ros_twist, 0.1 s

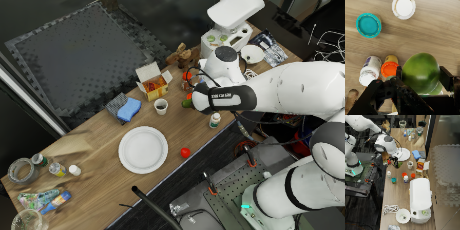R 455 26 151, 14 9 -99, -38 92 2, 57. Camera 55 379 1046, 40 -23 -89, -50 -87 -1

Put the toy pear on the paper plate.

twist: {linear: {x: -0.029, y: 0.145, z: -0.016}, angular: {x: 0.05, y: 0.05, z: 0.28}}
gripper: {position: 0.017}
